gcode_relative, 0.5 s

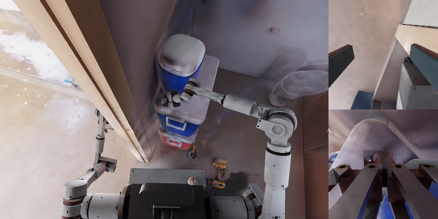R 558 22 829, 43 31 -85, 85 19 50, 0. L 460 413 530, -3 2 -100, 1 -100 -2, 78. Camera 41 -2 1716, 46 3 -89, 2 -100 -2

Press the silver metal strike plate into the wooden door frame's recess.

T1 G91 G1 X-10.1 Y-19.9 Z-4.7 A0.1 B-0.1 C0.1 S0.0
